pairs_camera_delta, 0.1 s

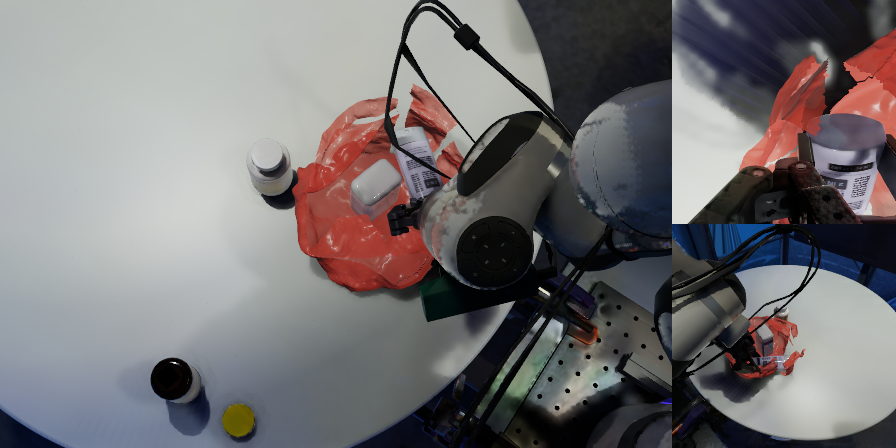R 124 -27 1190, -7 -16 98, -98 22 -3, 43. Camera 1184, 0 -25 -97

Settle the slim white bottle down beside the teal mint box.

position x=+1 y=-7 z=-10 rotation rx=-3.6 ry=+0.3 rz=-0.7 grip=-40
